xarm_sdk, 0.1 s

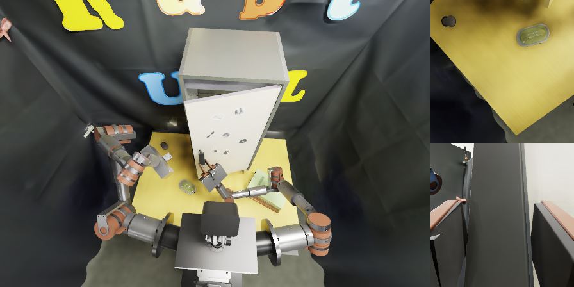R 328 91 485, 50 56 66, 75 -66 -1, 30. L 265 266 589, 36 1 -93, -66 -70 -26, 72. Camera -87 17 1396, 51 2 -86, 6 -100 2
right.set_servo_cartesian([327.5, 91.0, 484.7, -0.5, -48.5, -131.2])
right.set_gripper_position(354)
left.set_servo_cartesian([264.7, 265.7, 589.0, -164.2, -14.0, -47.3])
left.set_gripper_position(850)

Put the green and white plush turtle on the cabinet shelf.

right.set_servo_cartesian([373.8, 110.8, 486.7, 0.3, -47.1, -142.1])
right.set_gripper_position(293)
left.set_servo_cartesian([264.5, 265.7, 588.8, -164.2, -14.0, -47.3])
